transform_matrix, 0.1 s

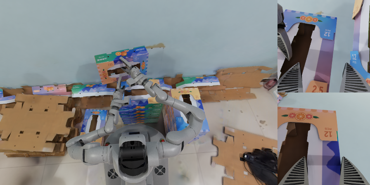R 650 57 849, 75 66 6, -4 -6 100, 96. L 592 70 676, 97 -23 -1, -5 -14 -99, 118. Camera -142 -30 1746, 50 -2 -86, -7 -100 -1
right matrix: -0.663 -0.035 0.748 0.650 0.749 -0.056 0.661 0.057 0.019 0.998 0.064 0.849; gripper: 0.096
left matrix: -0.225 -0.046 0.973 0.592 -0.964 -0.136 -0.229 0.070 0.143 -0.990 -0.014 0.676; gripper: 0.118

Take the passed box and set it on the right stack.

right matrix: -0.645 0.023 0.764 0.640 0.756 -0.125 0.642 0.039 0.111 0.992 0.063 0.864; gripper: 0.089
left matrix: -0.213 -0.017 0.977 0.562 -0.956 -0.204 -0.212 0.084 0.203 -0.979 0.027 0.668; gripper: 0.120
